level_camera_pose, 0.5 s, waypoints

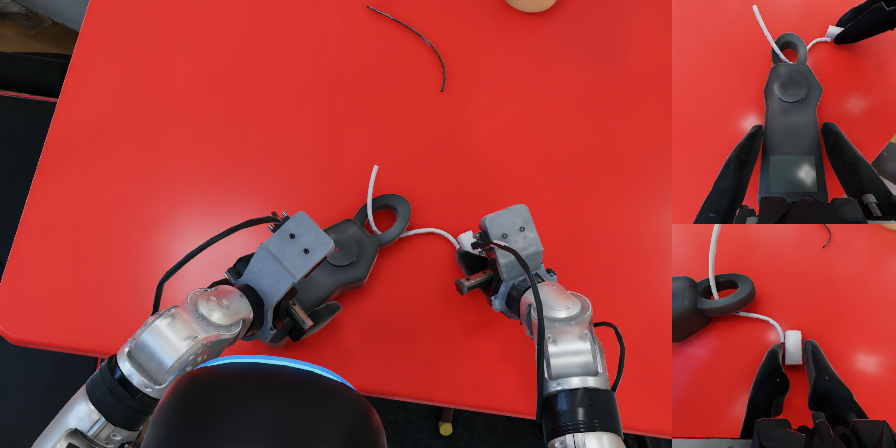R 219 843 332, -30 66 69, 92 1 39, 22. L 26 827 286, 55 68 48, 66 0 -76, 68. Camera 1590, 7 92 40, 100 -7 0
R555711333470566569592501539022 L507707321555568548566500424068

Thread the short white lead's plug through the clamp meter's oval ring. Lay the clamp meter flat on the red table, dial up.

R555711333470566569592501539042 L507707321555568548565500424084
